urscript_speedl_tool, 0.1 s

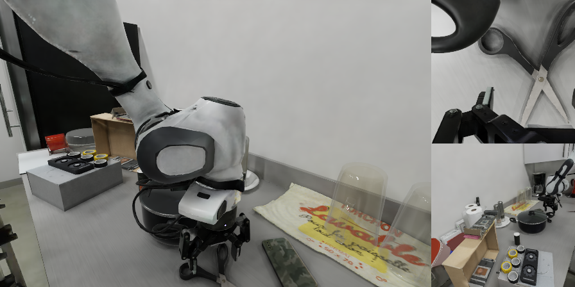R 10 380 352, -1 100 1, 93 1 36, 84. Camera 441, 1 30 95, 100 -3 0

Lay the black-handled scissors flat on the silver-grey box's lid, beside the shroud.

speedl(in_tool([0.024, 0.021, 0.034, 0.00, 0.01, -0.23]), a=5)
rq_move(1)
